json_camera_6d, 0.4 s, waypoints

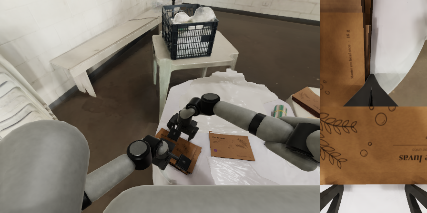R 94 133 726, -7 77 64, -85 -38 37, 81. L 20 224 644, 16 65 75, -51 70 -50, 0. Base. Camera 630, -1 -70 -72
{"right": {"position": [0.094, 0.133, 0.726], "rotation": [-0.526, 0.516, -0.676, -0.847, -0.383, 0.367], "gripper": 0.081}, "left": {"position": [0.020, 0.224, 0.644], "rotation": [0.844, 0.300, -0.445, -0.511, 0.702, -0.497], "gripper": 0.000}, "base": [0.000, 0.000, 0.000]}

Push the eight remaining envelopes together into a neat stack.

{"right": {"position": [0.098, 0.121, 0.729], "rotation": [-0.515, 0.508, -0.690, -0.854, -0.375, 0.361], "gripper": 0.080}, "left": {"position": [0.013, 0.228, 0.640], "rotation": [0.846, 0.303, -0.438, -0.510, 0.697, -0.504], "gripper": 0.000}, "base": [0.000, 0.000, -0.002]}
